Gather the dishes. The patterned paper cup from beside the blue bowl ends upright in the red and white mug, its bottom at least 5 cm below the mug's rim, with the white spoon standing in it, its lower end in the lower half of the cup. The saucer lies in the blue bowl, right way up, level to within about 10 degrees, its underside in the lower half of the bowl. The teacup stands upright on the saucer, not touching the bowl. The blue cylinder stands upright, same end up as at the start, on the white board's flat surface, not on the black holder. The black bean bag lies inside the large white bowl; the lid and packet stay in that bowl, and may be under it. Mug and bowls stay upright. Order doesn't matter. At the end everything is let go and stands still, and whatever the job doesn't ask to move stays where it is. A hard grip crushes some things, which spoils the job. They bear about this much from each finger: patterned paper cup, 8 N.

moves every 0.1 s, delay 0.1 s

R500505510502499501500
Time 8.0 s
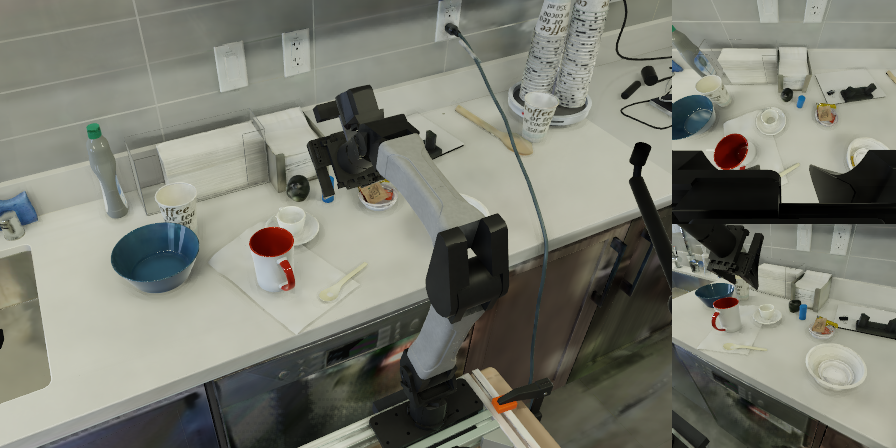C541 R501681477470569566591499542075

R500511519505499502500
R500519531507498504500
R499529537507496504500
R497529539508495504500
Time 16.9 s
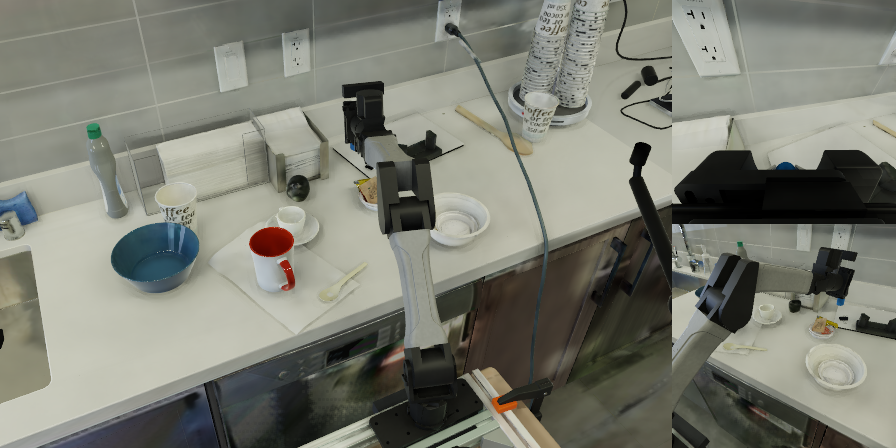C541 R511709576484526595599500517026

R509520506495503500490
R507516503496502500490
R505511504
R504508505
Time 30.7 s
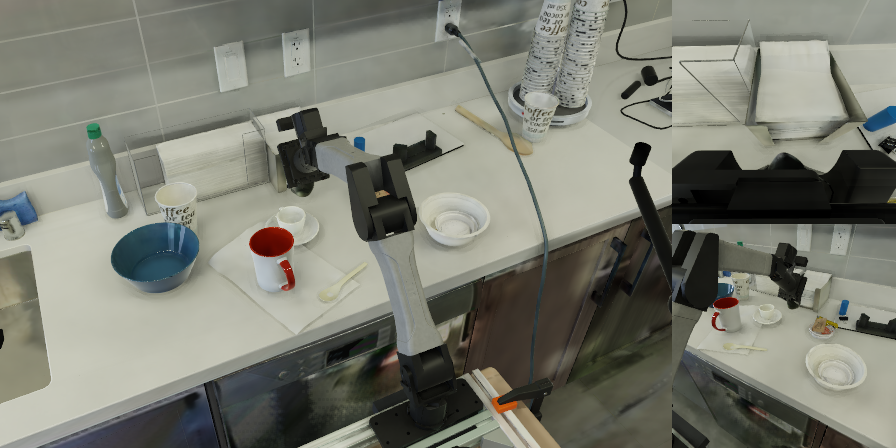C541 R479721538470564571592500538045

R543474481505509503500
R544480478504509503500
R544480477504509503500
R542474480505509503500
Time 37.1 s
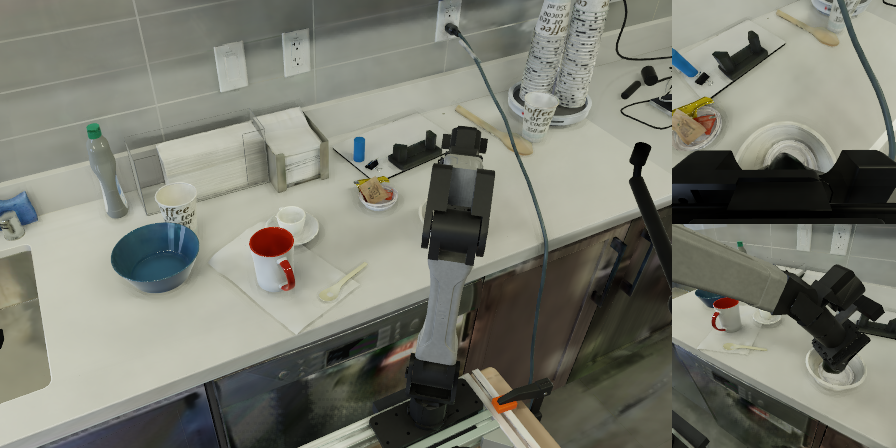C541 R563722507515575565597500477045

R501508504
R501507503
R501505503
R501503503
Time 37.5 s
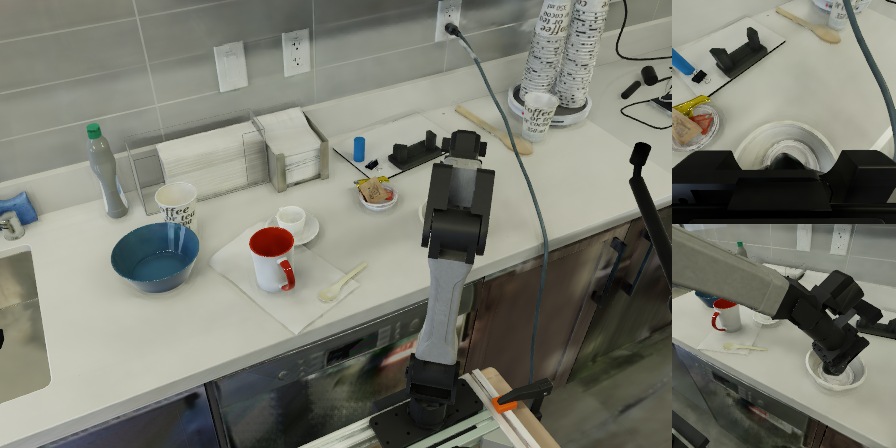C541 R563724508515574565597500477045

R501502503
R501502502
R501502501501500499530
R501502501500500499530
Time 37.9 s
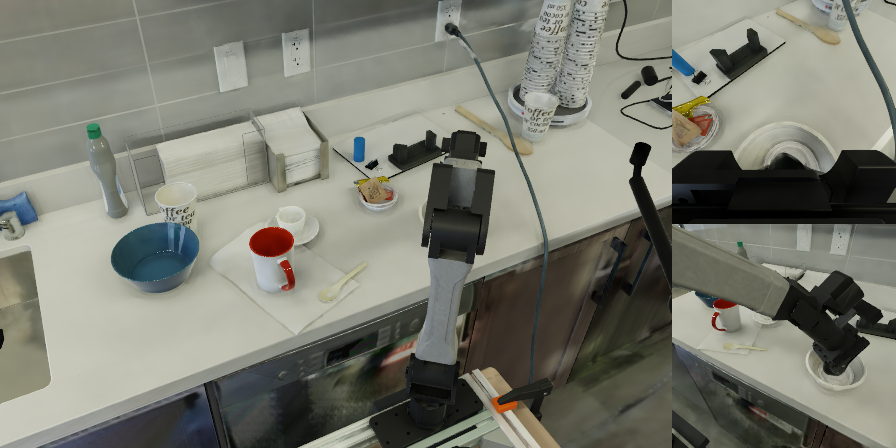C541 R564724508515574566597500477050

R500502500500500500520
R500502500
R500502499
R500502498
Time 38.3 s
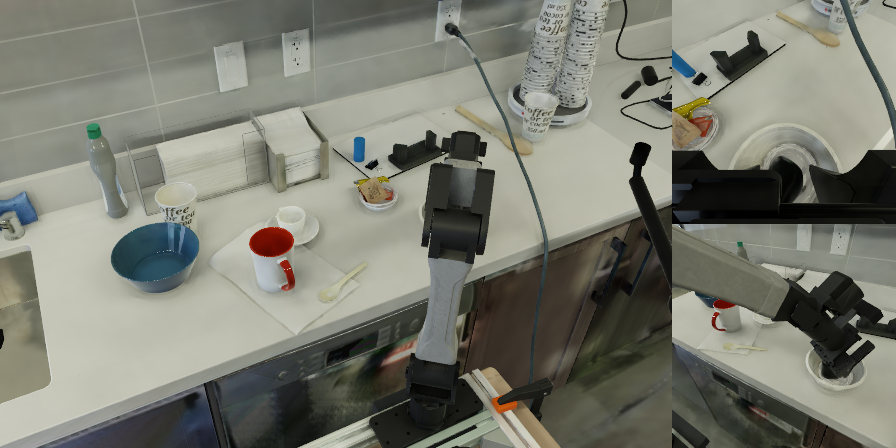C541 R564724509515573566597500477074

R500502498
R500502498
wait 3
R499490496
R499478493
R495463489499499500500
R491445487501497499500
R480433486504490498500
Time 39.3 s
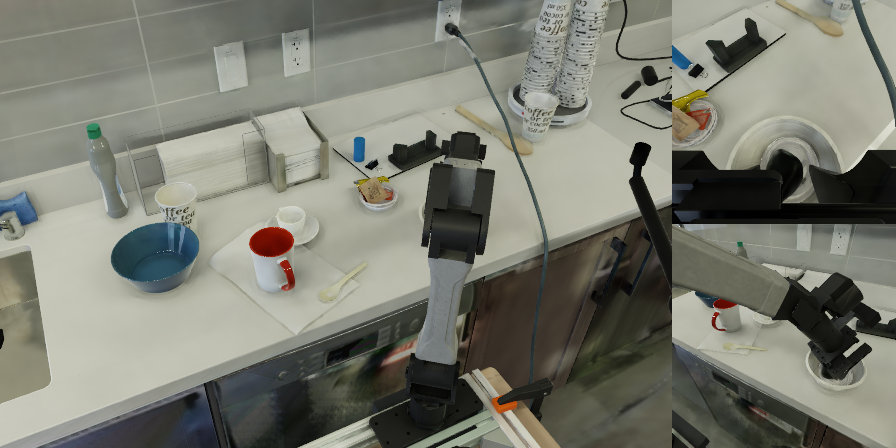C541 R563723505514577562597500477074

R468432483505483498500
R456448483503480499500
R449466485500480500500
R448478487499481501500
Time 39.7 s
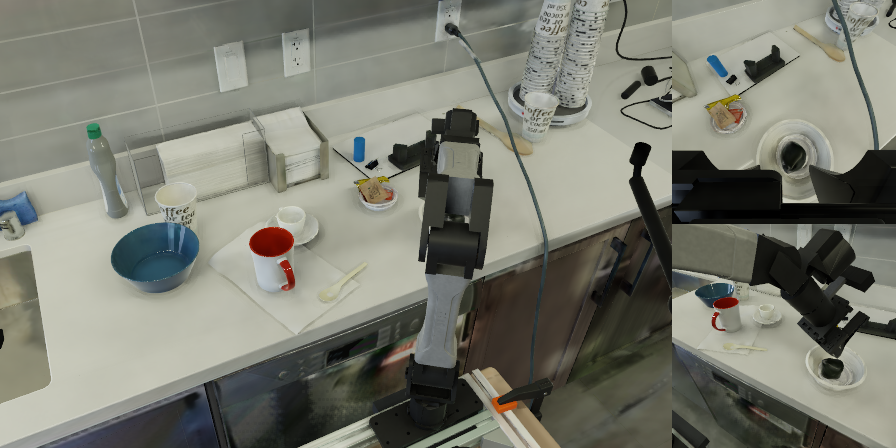C541 R555708502508574567600499490074

R465483490499487501500
R467482494501490501500
R464480497503492500500
R456479499504492500500
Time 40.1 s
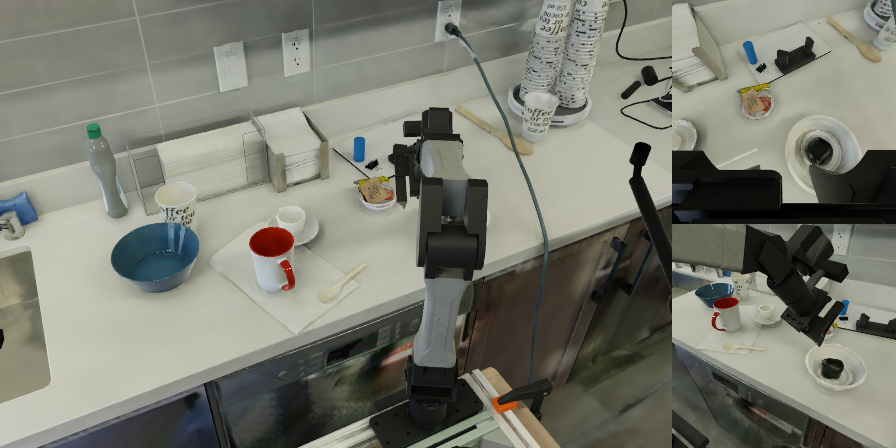C541 R542709499497577563600500506074

R464479500505494500500
R466479500505495501500
R467479501505497501500
R461479501505496501500
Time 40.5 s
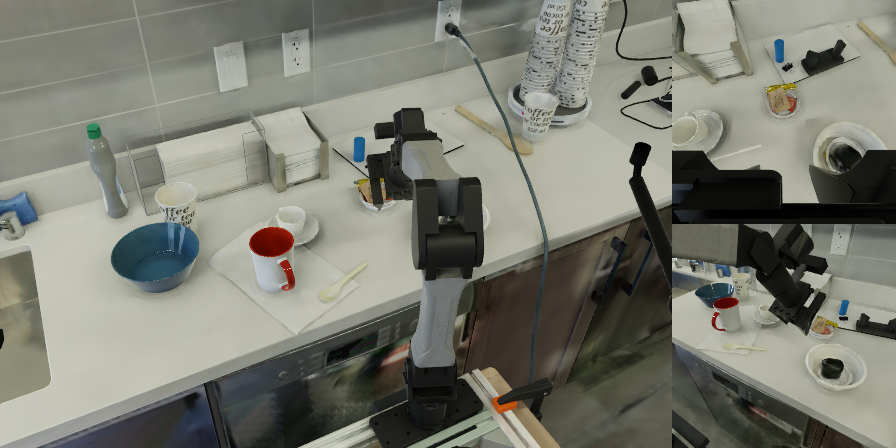C541 R530709499490578562599500516074

R467479502505497501500
R467480503504497501500
R466481504504497501500
R461484503503495501500
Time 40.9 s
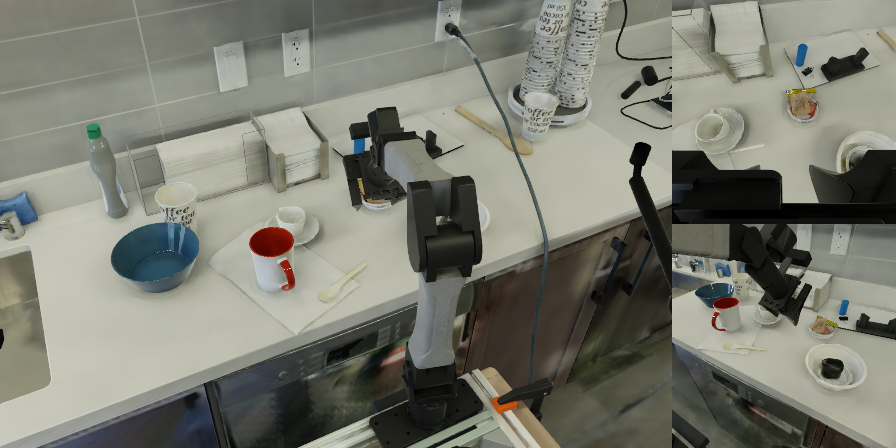C541 R518707499485577563597500524074

R468488502502496501500
R467490501501496501500
R465490501501496501500
R460488501501494501500
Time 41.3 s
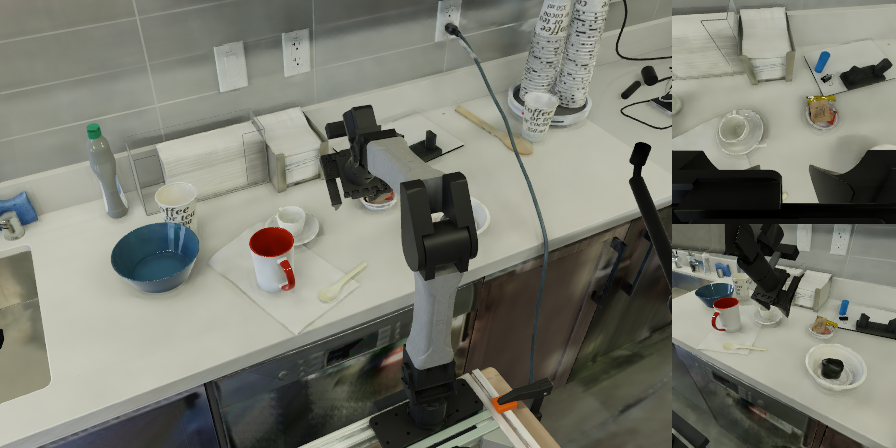C541 R506706499480576561595500532074

R467488500501495501500
R467488499501495501500
R469488499501495501500
R469488500501495501500
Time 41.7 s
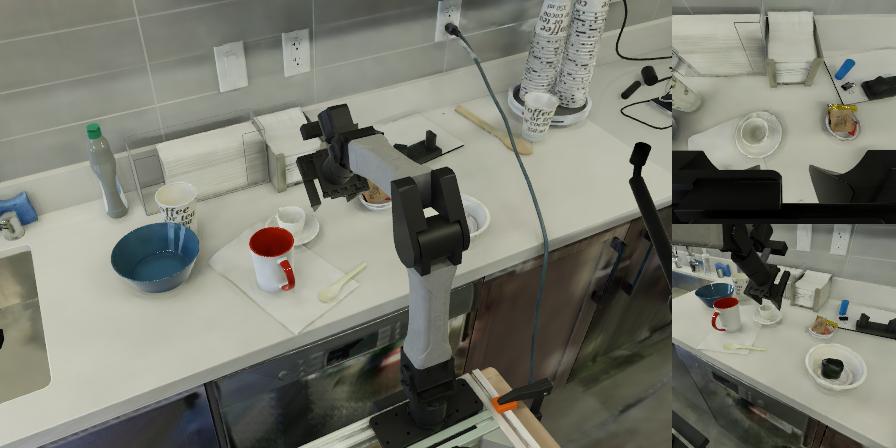C541 R495705498474576559592499540074

R470488499501495501500
R477489499501497501500
R483489499500498501500
R486489500500499501500
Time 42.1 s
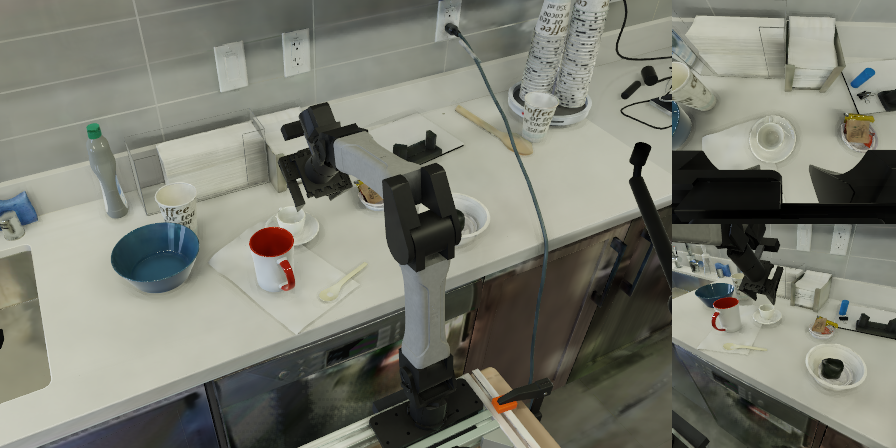C541 R486705498470576557588499547074

R487489500501499501500
R486490499501499501500
R487490498501499501500
R488490500501499501500
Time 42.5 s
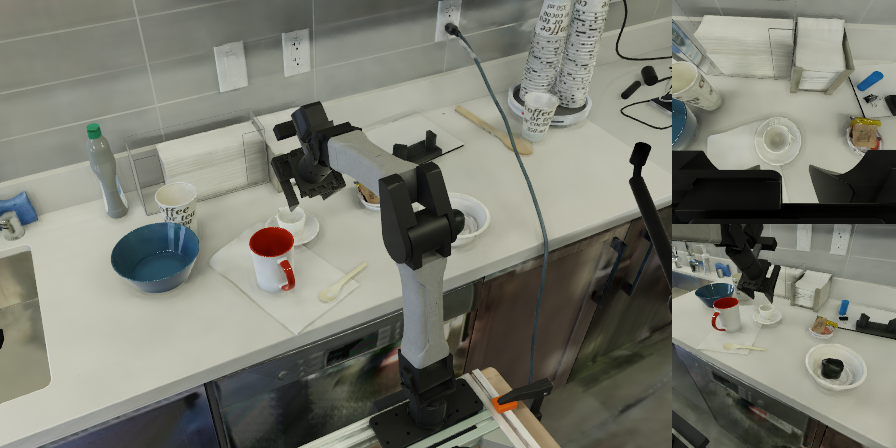C541 R483705497469577556587499549074

R488489500501499501500
R490489500
R492490500
R495490500
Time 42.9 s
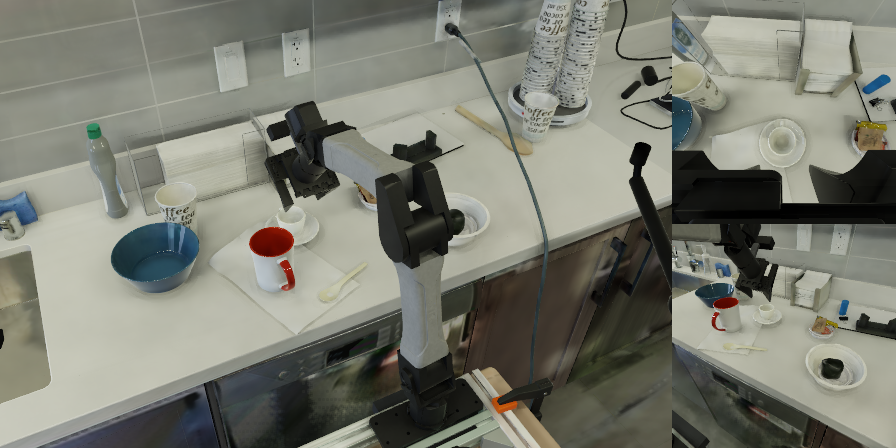C541 R480704497468577555586499551074

R497490501
R497490501
R497490501
R498491501
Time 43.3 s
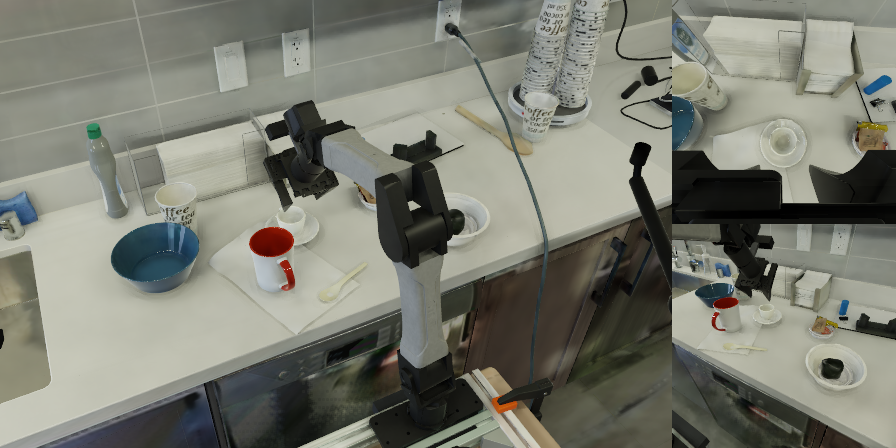C541 R479704497467577555586500551074

R499495500
hold
hold
hold
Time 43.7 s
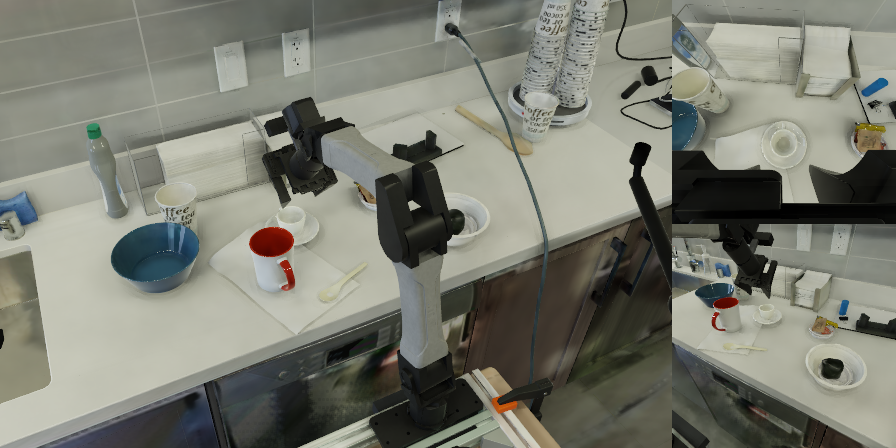C541 R479702498467576556586500550074

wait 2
R496508505
R494517509
R490529515
R488537519
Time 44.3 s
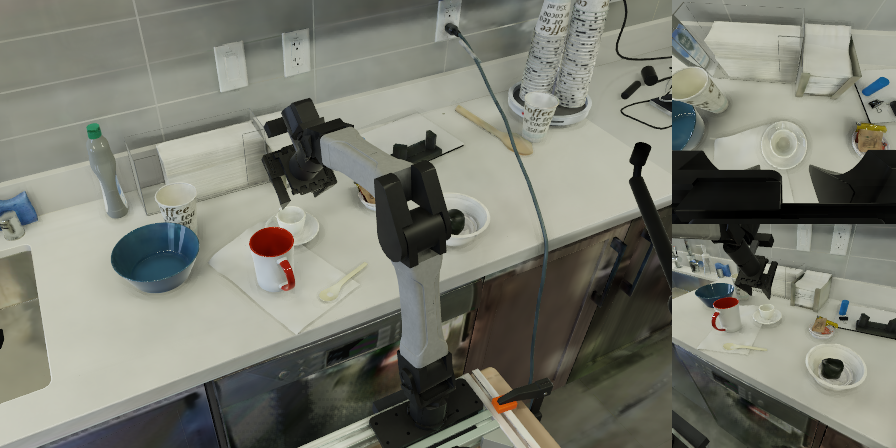C541 R478704498468576556586500550074

R491532515
R492531513
R493525513
R493522512
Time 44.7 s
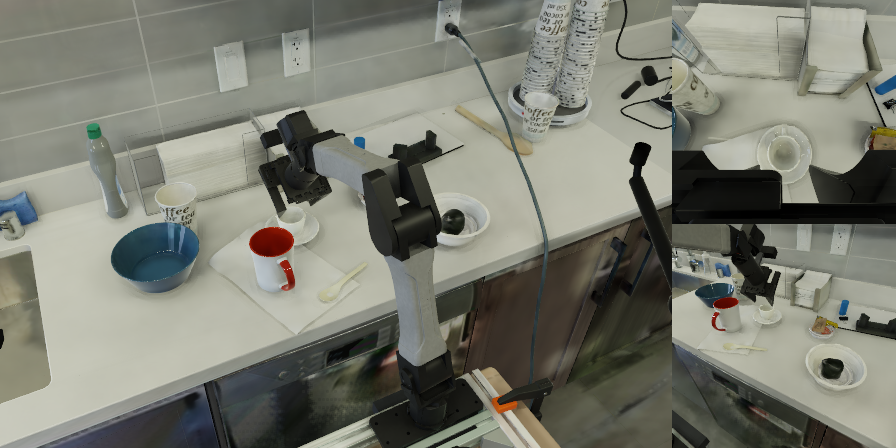C541 R476713502468577555586500550074

R494523511
R495523509
R496521508
R496519506
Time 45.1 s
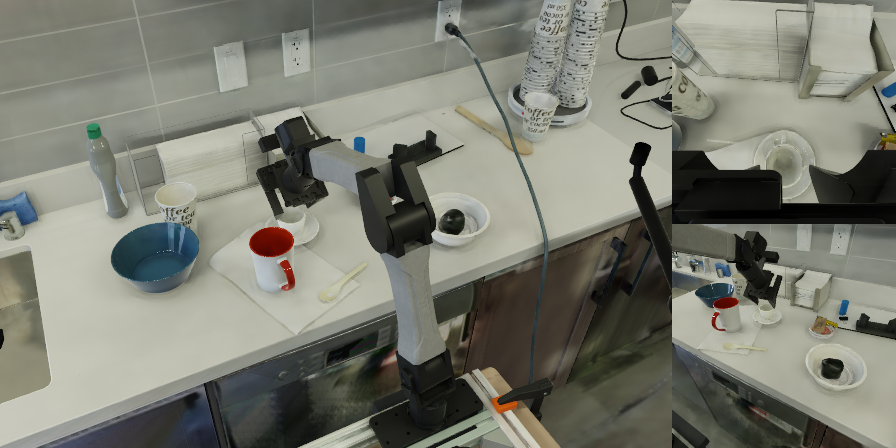C541 R474717506468576556586500550074

R498516504
R498515503
R498517503
R498518503
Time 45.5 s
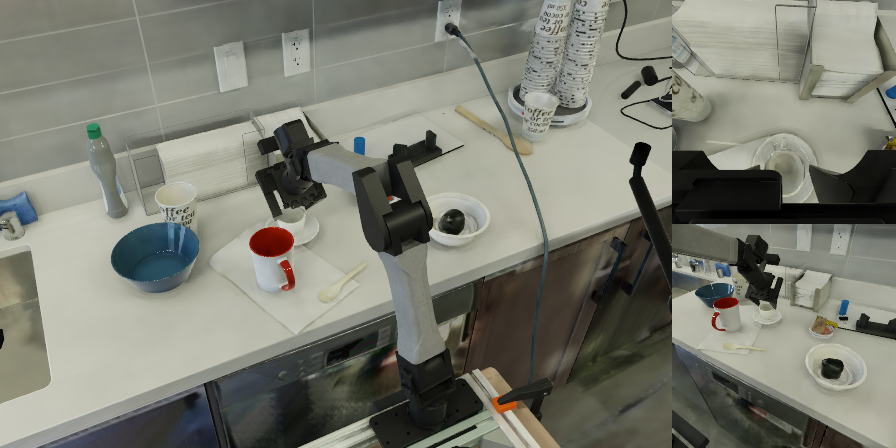C541 R473719507467576557586500550074

R499518502
R499517502
R500514501
R500513500
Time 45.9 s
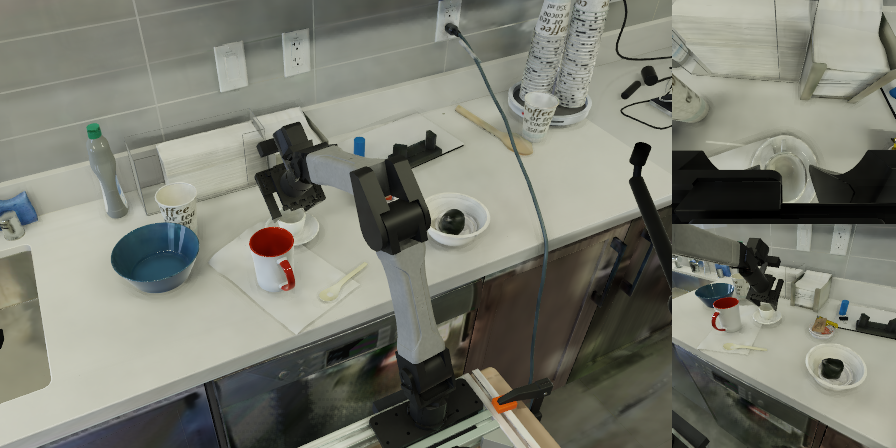C541 R473721508467576557587500550074

R500511500
R500511499
R501511499499499500495
R501511499499499500495
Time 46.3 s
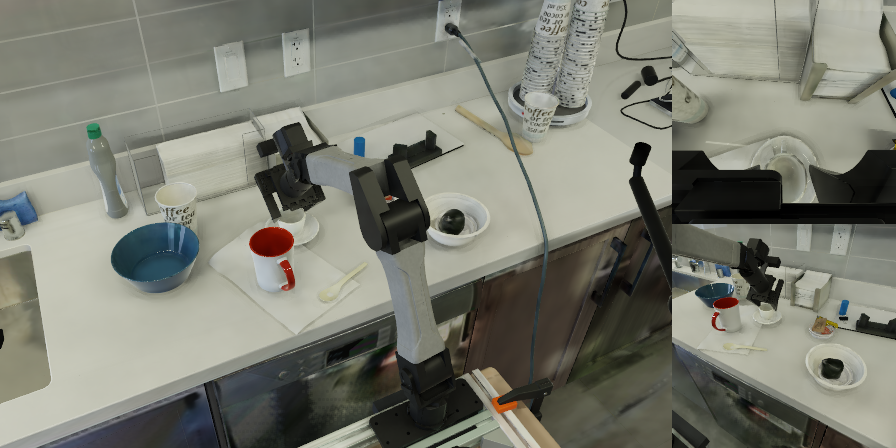C541 R472721508467575557587500550072

R501510499499499500490
R500507500499499500490
R500502501500500500490
R500502500500500500490
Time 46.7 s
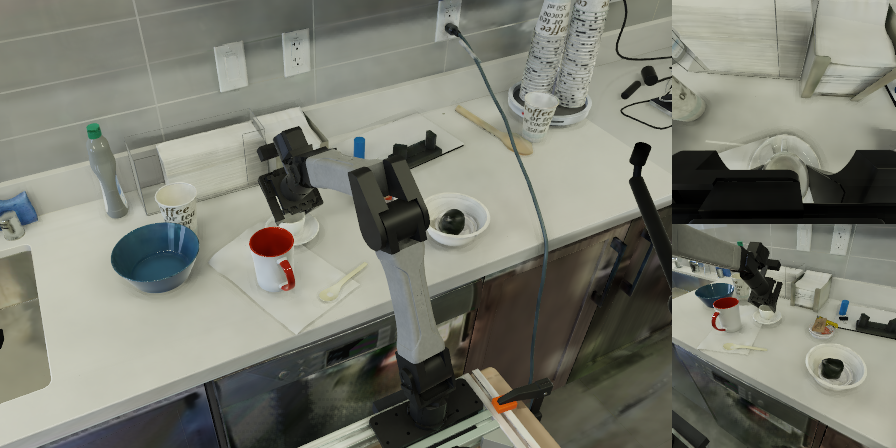C541 R472723508467576556586500550061

R500502500500500500495
R500502499500500500495
R501502499499500500495
R501502498499500500505
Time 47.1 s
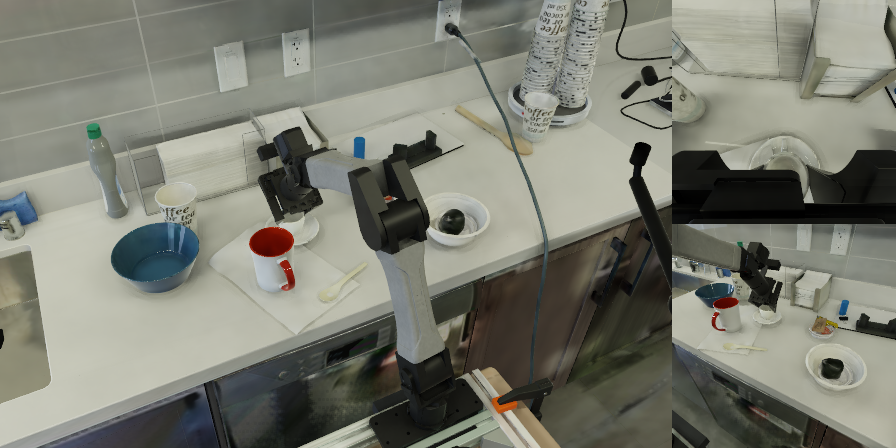C541 R472723508467575557586500550060

R501502498
R500502498
R501502498
R501502498
R501502498
R500501498
R501501498
R500501498
R501501498
R500501498
R501502498
R500489498
R501477497
R498458488500498500500
R494440482501496501500
R488423473505494503500
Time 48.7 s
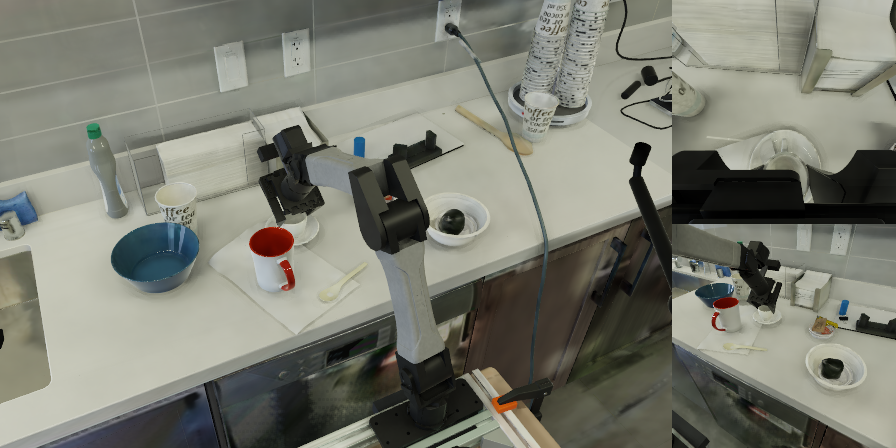C541 R474723505469580552586500551060

R486426481508494505500
R485417475510493506500
R485415472510493507500
R489431479509495506500
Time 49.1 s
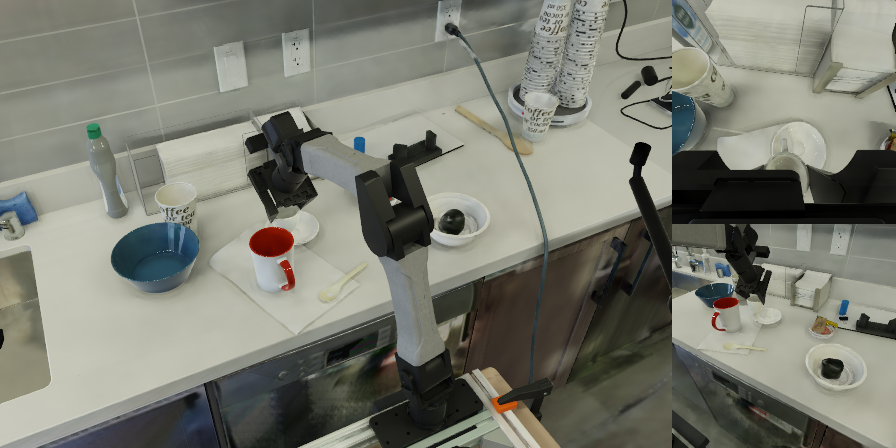C541 R470710496466580549583500556060

R489428474509495506500
R487425468509493506500
R486418460509492506500
R490428470509494507500
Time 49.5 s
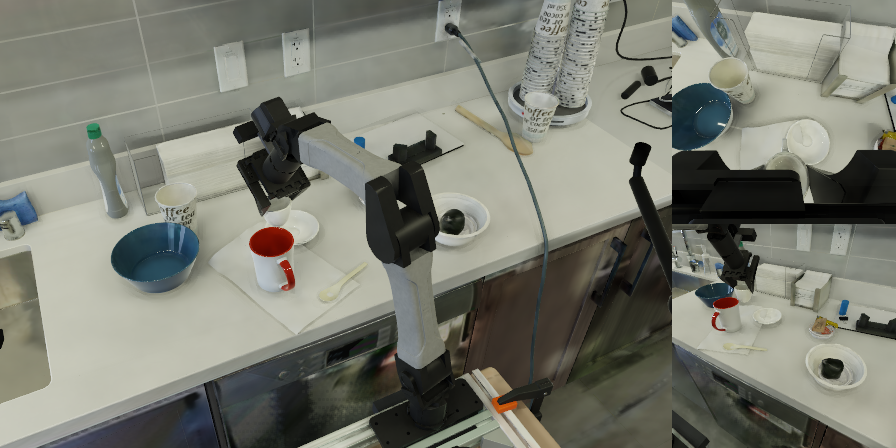C541 R466698487462580547578500562060

R493439470509494507500
R495452468508493506500
R495459463507491505500
R495463470507492506500
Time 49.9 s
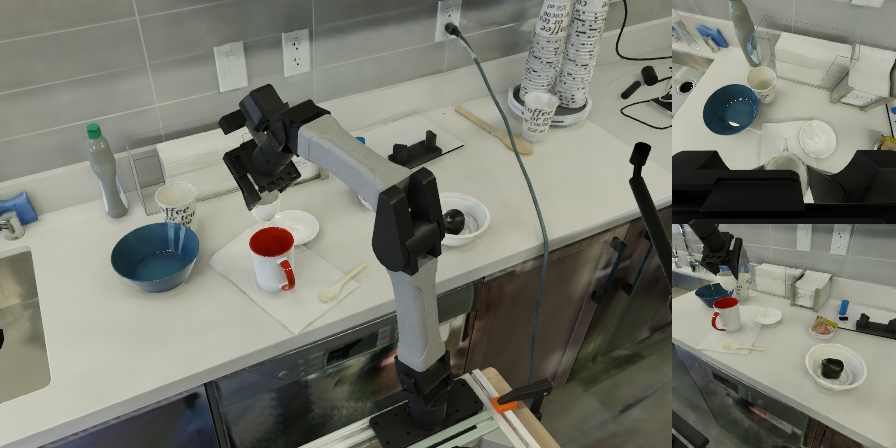C541 R462686475456578545572501570060

R492471468507491506500
R489479468507490506500
R486485464507488506500
R485480476508490507500
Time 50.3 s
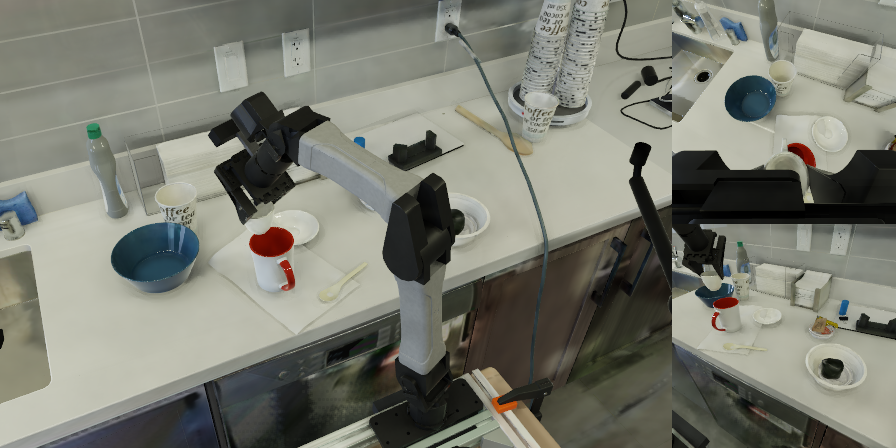C541 R460686464453579540566501576060

R479484486509491509500
R474490493509493510500
R471500494509493509500
R474494497508494509500
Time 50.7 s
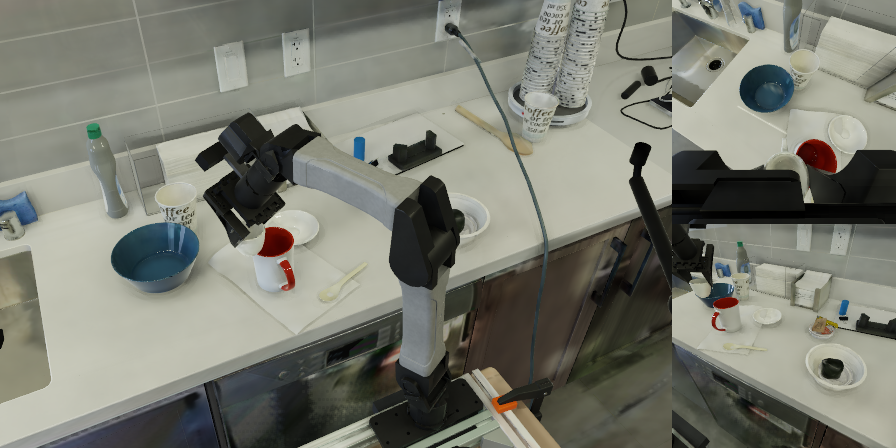C541 R456692456451580534558502581060

R470494500509495510500
R467497504509496510500
R464508503508495509500
R469504504507496508500
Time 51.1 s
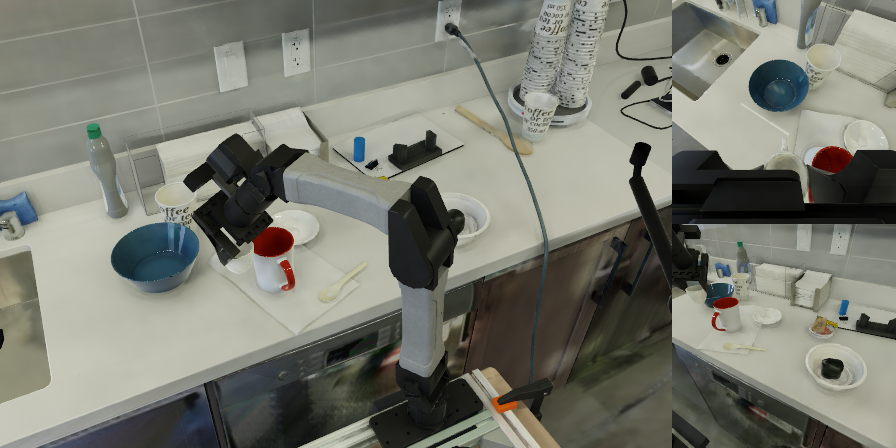C541 R449700451448580531552502585060

R467506504506496508500
R465506505507497508500
R461509503507496509500
R467505503506497508500
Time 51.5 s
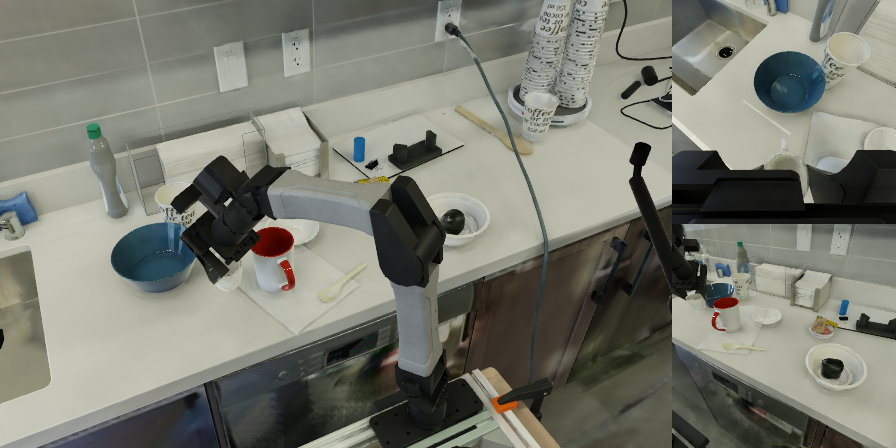C541 R444708450447580528549502587060

R470507504506497508500
R472505508506498509500
R472505508507498509500
R476500509506499509500
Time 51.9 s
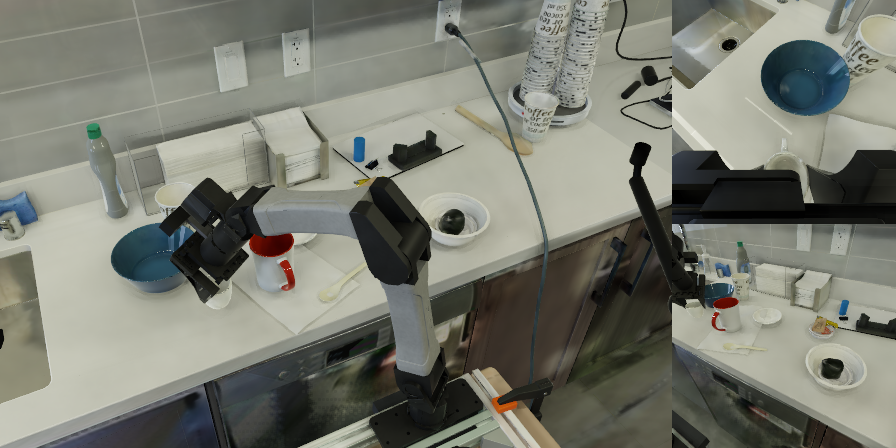C541 R439719448447581525545502589060

R479497508506500509500
R481493509507500509500
R482493510507500509500
R483494510506500509500
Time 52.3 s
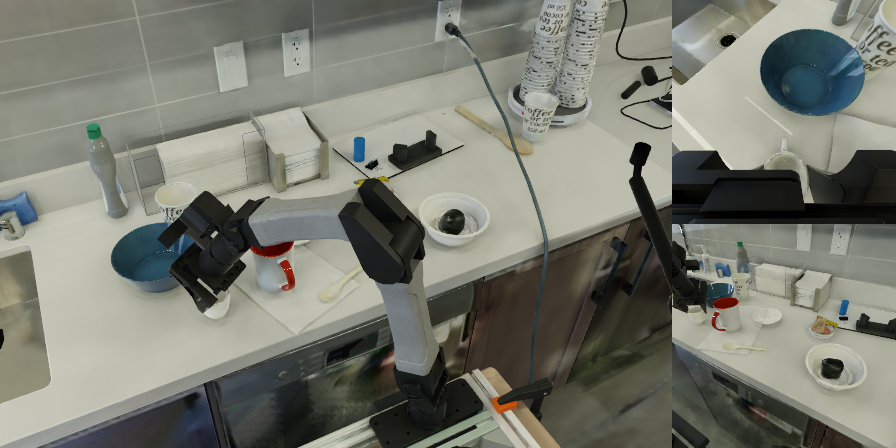C541 R437723447447581525544502590060

R484491509506500508500
R484489509506500508500
R487492509505501507500
R488495508505500506500
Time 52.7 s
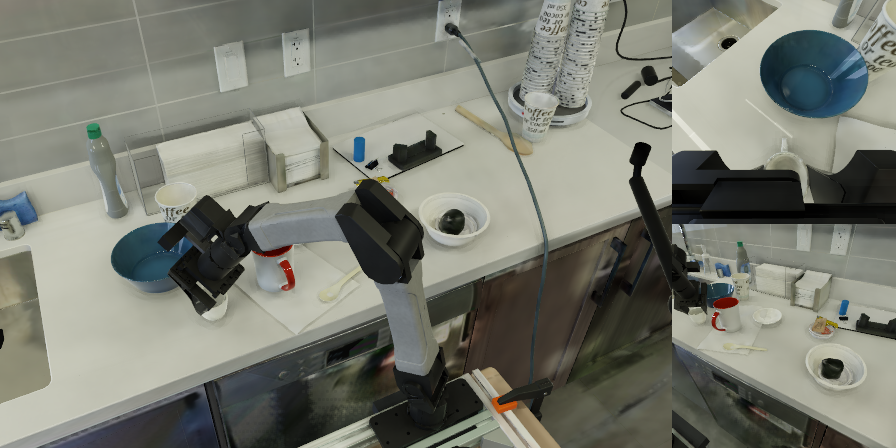C541 R436725448444579526544502590060

R489495507504500505500
R491497506504500504500
R493499505503501503500
R494499505503501503500
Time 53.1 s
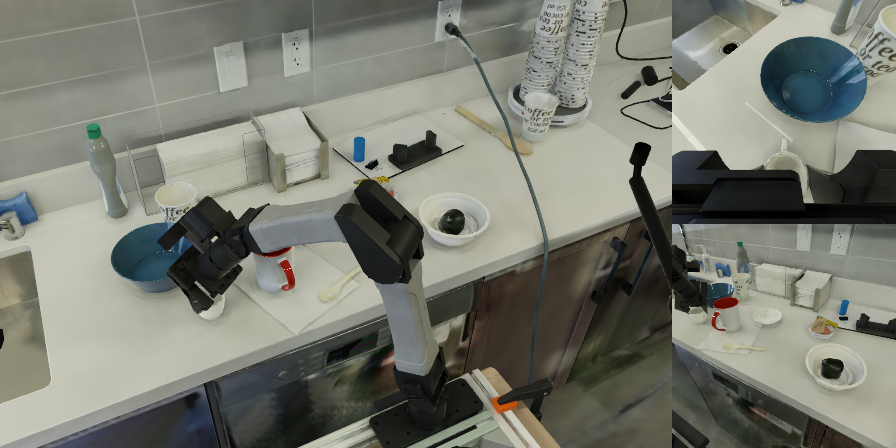C541 R434725448442577527544502590060

R495499504503501502500
R496499504
R497499503
R497500503
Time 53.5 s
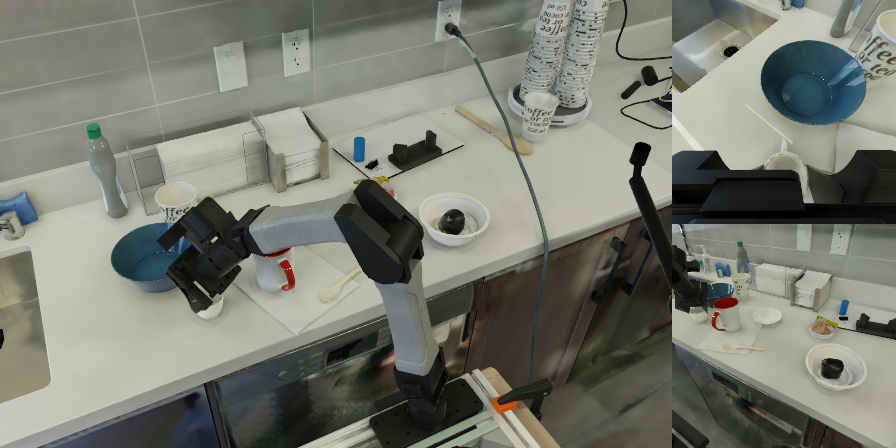C541 R434725449441576528544502590060

R497499503
R497500502
R498500502
R498499502501500500515
